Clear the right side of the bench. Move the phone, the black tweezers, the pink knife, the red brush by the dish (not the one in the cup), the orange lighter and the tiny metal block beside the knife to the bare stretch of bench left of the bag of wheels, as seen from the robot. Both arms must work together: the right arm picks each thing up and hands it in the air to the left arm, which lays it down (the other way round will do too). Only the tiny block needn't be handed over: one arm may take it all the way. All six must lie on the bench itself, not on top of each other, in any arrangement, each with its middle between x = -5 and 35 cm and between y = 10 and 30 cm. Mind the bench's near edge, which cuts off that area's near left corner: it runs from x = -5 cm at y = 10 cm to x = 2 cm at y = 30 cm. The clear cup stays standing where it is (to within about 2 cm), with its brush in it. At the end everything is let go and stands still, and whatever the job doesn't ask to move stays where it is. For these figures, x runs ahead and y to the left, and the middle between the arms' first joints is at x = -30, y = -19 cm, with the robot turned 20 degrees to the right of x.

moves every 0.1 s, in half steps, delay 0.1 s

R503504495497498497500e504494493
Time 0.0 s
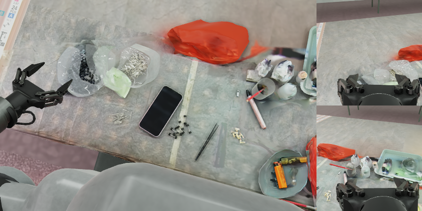C579 R623722266489560579599502512090e558700155 L438718314544556570585499448090e398676177

R512516481491494490500e518478475
R523530461481486480500e537452451
R529542443472478472500e559424432
R534548432467468467500e576398423
R529552425463458466500e591374426
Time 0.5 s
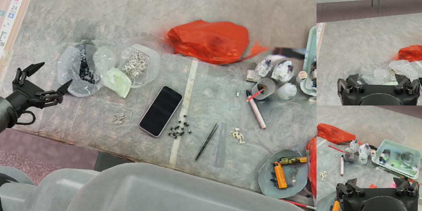C579 R629729256491573567595486528090e568686146 L438718314544556570585499448090e398676177

R523554426461450467500e600356440
R507558428460444473500e608344461
R491562432462440479500e610342485
R473566435464436488500e610350512
R455568435468436496500e605364533
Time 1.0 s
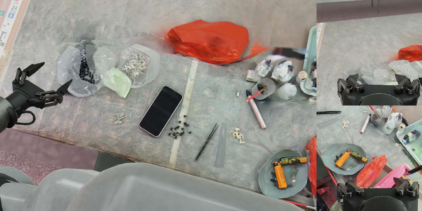C579 R630742240484592537564481574090e592654138 L438718314544556570585499448090e398676177

R443566436472440503500e595384550
R434562434473448509500e582410558
R439552439478458512500e568434559
R449538451484468512500e549454549
R467524467490482509500e531476532
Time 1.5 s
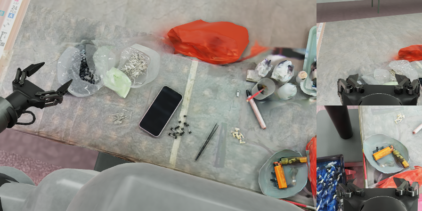C579 R616755227468594510528499596090e609632147 L438718314544556570585499448090e398676177

R486510485495492503500e514490515
R497504495
hold
hold
hold
R500506500500500500460
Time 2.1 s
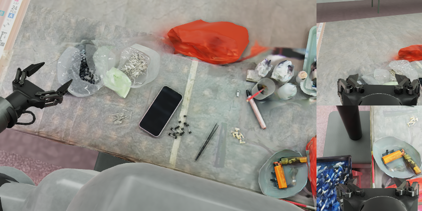C579 R614756225467594507525502597090e613630151 L438718314544556570585499448090e398676177

R500510500500500500460
R499522496500500500460
R500532498500500500464
R499542496500500500475
R500548498500500500487
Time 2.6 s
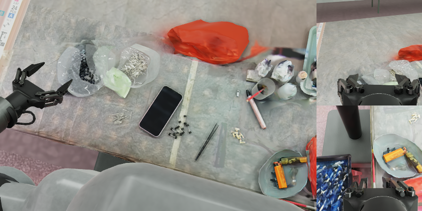C579 R615762225467594508525501597027e615631154 L438718314544556570585499448090e398676177

R495550497
R494548500
R490544502
R488542503
R488532503
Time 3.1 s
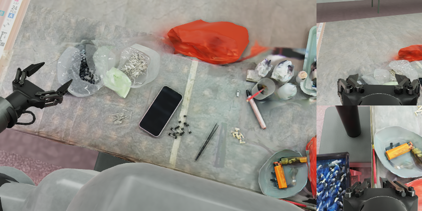C579 R613774225467594508526501597024e620632161 L438718314544556570585499448090e398676177

R492526500
R496514501
R498506500
R500502502500500500475
R500502502500500500475
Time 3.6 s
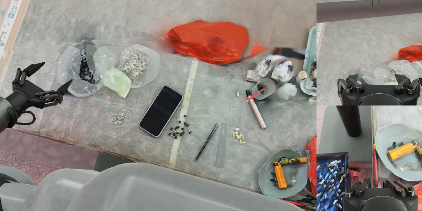C579 R611777225467594507525502597014e622633165 L438718314544556570585499448090e398676177

R500502502500500500486
R500500502500500500494
R500500502500500500494
R500500500500500500494
R499498496 L504500501500504502500
R498494492 L510502500500508502500
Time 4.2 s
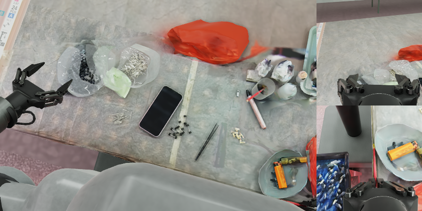C579 R612777225467594507525501597006e622633164 L438718314544556570585500447090e395675179

R497482488 L523504500500520506500
R496470484 L529508501498528509500e422470550
R486458495 L538508503499534511460e408464570
R477452506500504502494 L541514500499538513460
R451454533503508503494 L546512501499540513460
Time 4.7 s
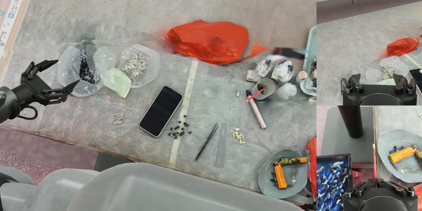C579 R609770224466594507525502597006e619632158 L446720315556560557568505427060e380670192

R433458552503510503494 L542512502499540513470
R406464571503512505494 L542510504499540513482e429460611
R395470582506512507494 L542510504500540515491e433452620
R384472587506510509494 L544512501500540515500
R386472586504512509494 L544512501499540513500
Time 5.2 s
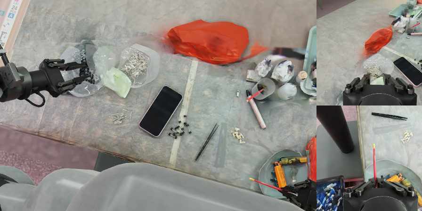C579 R588762241464592514538501592006e619633160 L458722316565568534537511408031e364659220

R384472587506510509494 L542512502499540513500
R384472587506510507494 L540510504499540513500
R383472585504510507494 L540510502497540513500e488366674
R383472583504508507494 L534512504500538515500e523276709
R427484545 L513514503501522512500
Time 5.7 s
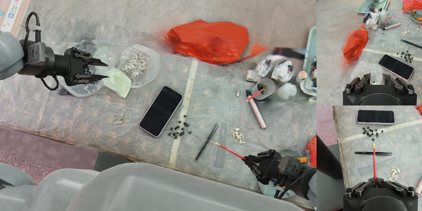C579 R561755264461589524552500585006e628634181 L470722317566574510500513401030e362637257

R426484543503500503494 L514518499499524513500
R410480568503510505494 L534516496497534513500e581404626
R383476575501506506494 L541512506500542515500
R380478573501504506494 L542512504499540513500
R376478574504504507494 L541512506500538515500
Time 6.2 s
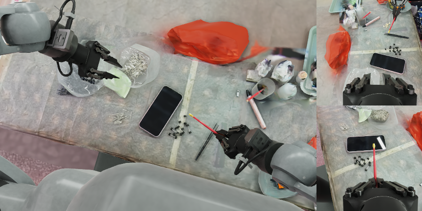C579 R540750282461587530561500579006e632632216 L478726317557581490469510405030e380608290

R376476574504508507494 L543510506500540515500
R376476574504508507494 L543508508501540512500
R375476577504508509494e439530643 L544510510501540512500
R387478569504508507494e436524623 L537510509500536510500
R400480562503506505494 L533508508500530510500
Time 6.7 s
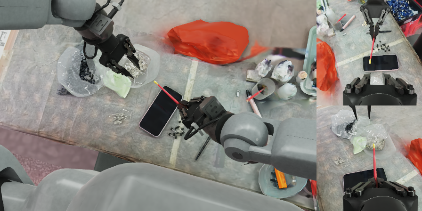C579 R513745302460584538570501572006e623638250 L489727318541587472437505423030e402602307

R424484542503502505494 L522506507500520508500
R449490525503502503494 L518502506501514504500
R476496510 L505502505e508508506
R488498503 Le499508502
hold
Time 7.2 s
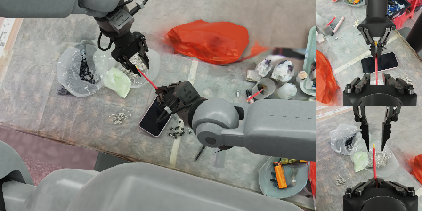C579 R503743309459582540571501570006e615642262 L493728319534588468429502430030e412602312

hold
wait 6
L501506498
L505512495
L512526491
L516536488
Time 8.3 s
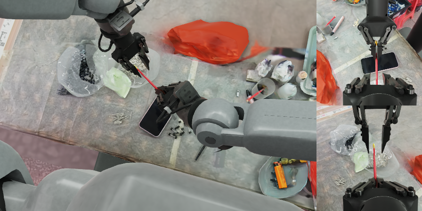C579 R503743309459582540571501570006e615642262 L494731319534588468429502430030e413604313

L516542484
L516540484
L512528489
L507518494
L506508499500500500470
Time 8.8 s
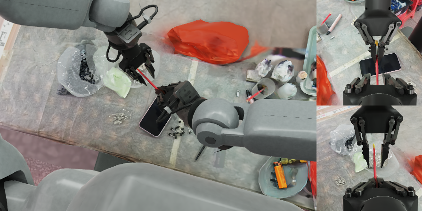C579 R503743309459582540571501570006e615642262 L497739316534588468429502430030e417609316

L503504497500500500470
L502500500500500500480
L502500501500500500495
L502500501500500500495
L502500501500500498495
L502500500
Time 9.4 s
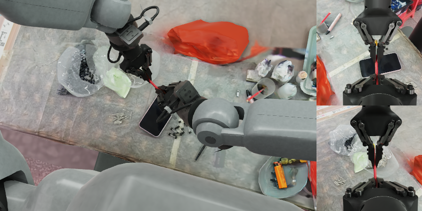C579 R503743309459582540572501570006e615642262 L497740315534588467429501430006e418609317

hold
R498498499498498500519
R500498498498498500519
R505490495500500500515 L500498502
R511484495 L496498501500498500495
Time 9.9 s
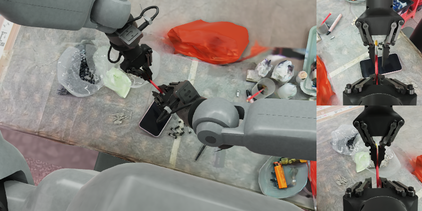C579 R502742308458582539571502570023e616641260 L497740315534588468429502430006e416609316

R529482483500502498500 L477500506500490500495
R545482474498506499500 L459502508500484500495
R566496461495510497512 L421504516500470500495
R581508453495512495512e544476429 L398504519500462498495
R595520443493516496508e545478417 L376504523497454497495
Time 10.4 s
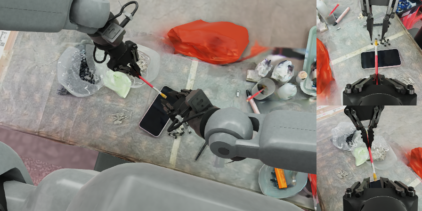C579 R513740299462584539574503567033e623638249 L483740320542588476445504417006e401610308

R599524442493518496500 L374504525497452497495
R602528437493518496500 L369506529499450496495e370532390
R600528438493518496500 L371504528499450496495e376544376
R600530438490520494500 L372504526499448496495
R600530438490520494500 L373502530501450496495
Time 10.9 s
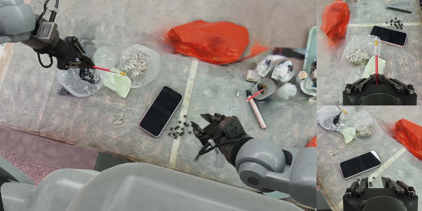C579 R536746284470587539583503556035e632635224 L449741327551586497487504401006e372622279

R600528438491518496500 L371504530499450494495
R601528435491520496500 L375504535499448494495
R604528439493520496500 L386516539500448494495
R602530437491520496500 L393522543504446491495
R606530438490522494500 L386548533501448496495
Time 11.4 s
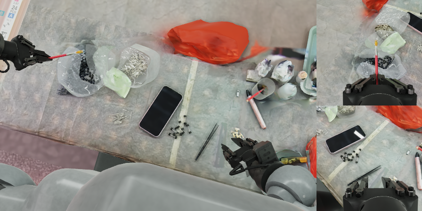C579 R559753268478591535589504545035e631633190 L418744334551584520532504405006e360652243

R604528439492522494500 L392574523499448496495
R601528435493522496500 L403588518497458497495
R604532431491522496500 L407598517497466497495
R606532430490520494500 L418594516500476498495
R604530431490520494500 L429588512498486500495
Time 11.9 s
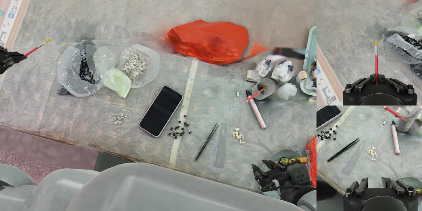C579 R582760253487594532595503530035e622631164 L394765339544582537562502422006e363663236

R592526438493518496500e477470467 L451568508498494500495
R581524445493514496500e487470483 L468552504
R555520455493510496500 L487534499
R540512469495508497500 L496520499
R519506485 L501508498
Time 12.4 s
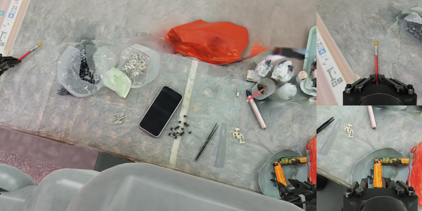C579 R598765242493595529598502520035e617626157 L387776341542582538564502423006e366670240

R511504493e503494503 L501504498
R504502499 L501502496
R503502497 L501502496
R504500499 L501502496e505508495
R504500499 Le505508495
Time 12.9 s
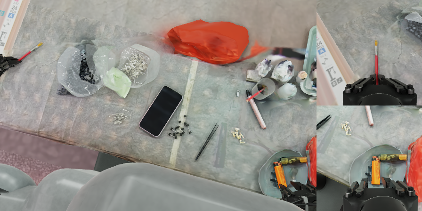C579 R599765241493596528598502519035e617625157 L387777341542582538564502423006e366670240

hold
hold
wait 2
R500508500 L500500500500500500519
R500514502500502500500 L500500500500500500519
R500528508500506500500 L500490500500500500515
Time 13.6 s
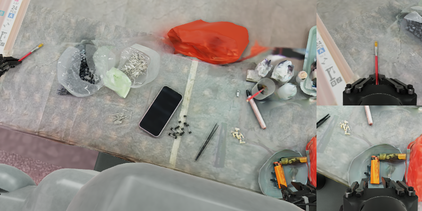C579 R600766241493596528598502518035e619626159 L387777341543582538564502423020e366670239

R500538515500508500500 L500480500
R498542517 L502460500
R496540517500502500500 L502448501
R497532513 L502446501
R496522509 L502450500
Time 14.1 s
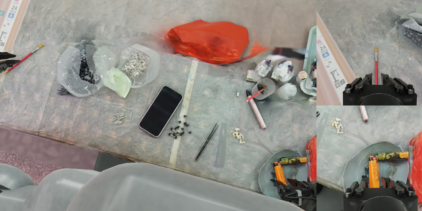C579 R600775244495596528599502513035e624630168 L387767341542582538564502424023e364666238

R499510504 L502464500
R502510493 L502476501
R503510489498500500465e505496511 L504490499
R503508489498500500465 L502496500
R507508488498500499476
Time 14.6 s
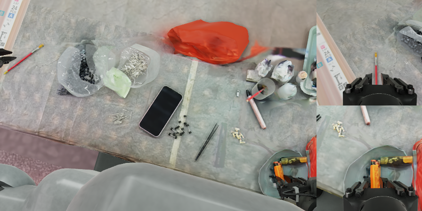C579 R598776247493595530599502514024e626630172 L387762341542582538564502423023e362662236

R507508488498500499476
R507508488495500497476
R507506488
R507506488
R507506488
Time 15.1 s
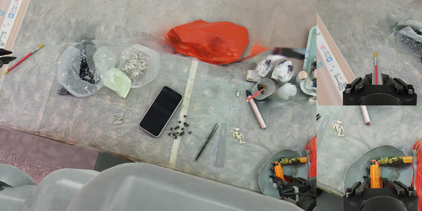C579 R599776247494595530599502514024e626630172 L387762341542582538564502423023e362662236

R507506488
R507508488
R507506488
R507506488
R505506488
R505506488
R507506488
R506506490 L510494498500504500500
R506506492 L519488495500508502500
R505502497 L541476492501518504523
R504496501 L557468488501526504523
R500480508 L575456485501532504516
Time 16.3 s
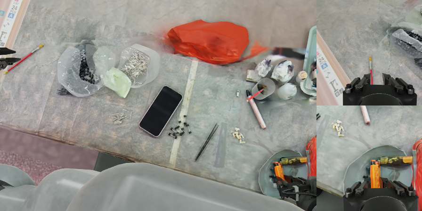C579 R599776247494596528599502514024e626630172 L395758339545583533555503416042e361658238

R496464516502500500490 L584452481499536504500
R472452536507496502490 L590450482499538504500
R453448543507492502490 L588454482501538504500
R422452559507486504490 L592462479501538504500
R404458569509482504490 L594466479501538506500
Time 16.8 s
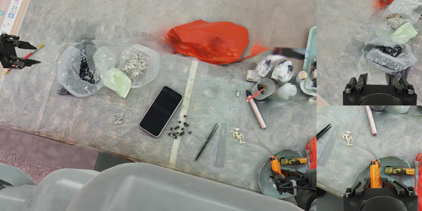C579 R590766253492595530598503519024e626630172 L416746335550585517525505403045e359650246

R387462576512478505490 L595470476501536506500
R378464574510476506490 L593474477501534504500
R423476546505484505490 L556486484499522502500
R419476549507484504490 L565486486500524502500
R404472561509482504490 L585480485501532504500
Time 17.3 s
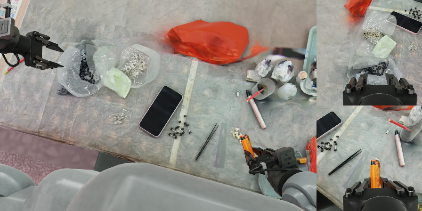C579 R569759268485592535595504532024e632633192 L434741331548588503498505400045e362649258

R376464572512474505490 L607470484502538501500
R374462575512474505490 L604468486502538501500
R374462573510474506490 L601470485502536501500
R373464571510474506490 L601470485502536501500
R374464573512476505490 L601472483501536504500e555532581
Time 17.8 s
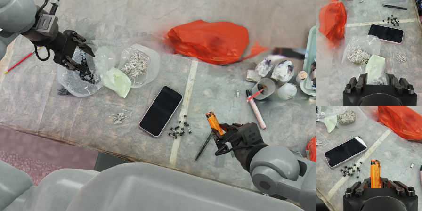C579 R540750286473588538587504550024e632636224 L460734326544589487465504407045e373668269

R376464572512476505490 L601472483501536504500e559518588
R375464570512476505490 L597474482501538504500
R378464572512476505490 L598474482501538504500
R390468563509478504490 L583478487503532503500e556462593
R403472557507480504490 L571480488503528505500
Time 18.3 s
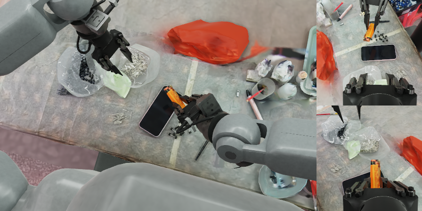C579 R512742303463584540576503565024e622639252 L485727321535590475437503423045e387671289

R430480540507486502490 L548490494501520506500
R456484530504492501490 L534494496500514502500e529472540
R478494510 L511498501e509478518
R491496506 L503500503
hold
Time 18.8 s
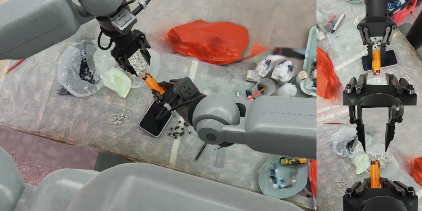C579 R502739309459582539571502570024e615639262 L492725320530591472429502430045e394665299

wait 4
L502506500
L503512497
L508526490
L511538485e500482510
L512544483e501476512
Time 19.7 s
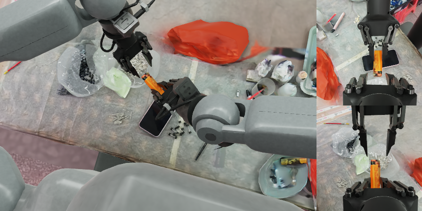C579 R502739309459582539571502570024e615639262 L495730318531591472429503430045e395666299

L505544488
L505532488
L504520491
L501508498500500500460e500478510
L501504498498500500460e499470513
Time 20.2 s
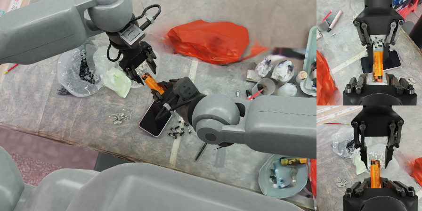C579 R502739309459582539571502570024e615639262 L497737316531591472429502430035e395664301

L496500501500500502465
L497500503500498502476
L499502502500498500476
L499502502500500500476
hold
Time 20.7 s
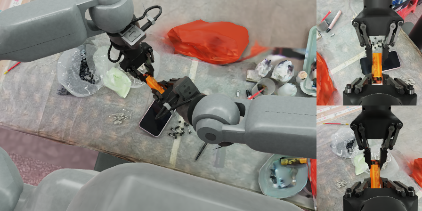C579 R502739310459582540571502570024e615639262 L496737316530591471429502430024e395661302

hold
R500500498500500500519
R501498498500500500519
R505492495500500500517
R511484493500500500505 L499498496e495478505
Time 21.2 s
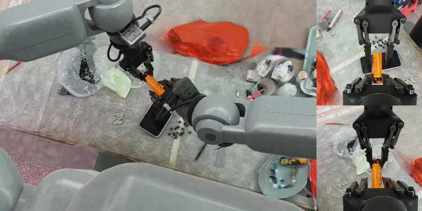C579 R502738309458582539571502570041e616638261 L496737317530591472429502430024e394660301

R526482487500502500500 L481500505500492498490e476472494
R539482484500504498500e523468469 L461502516501486496490
R556496478499508496500e529470460 L433506527499474494490
R565504478499508496500 L414508534498464492490
R574518475497510497486 L394510545500458490490
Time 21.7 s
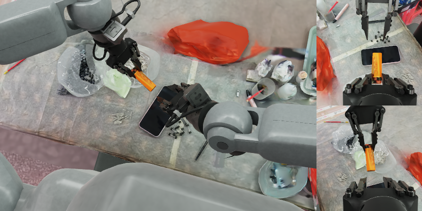C579 R511736303460583539573502568042e621634253 L482738322538590478443504418024e383654293

R579524476495512497486 L389510544499456488490
R580528474495514497490 L384512548500454490490
R580526474497514497500 L383512550500454490490
R580526472495512497500 L383512552500454490490
R580528472495512497500 L381514552498454490490e466470436
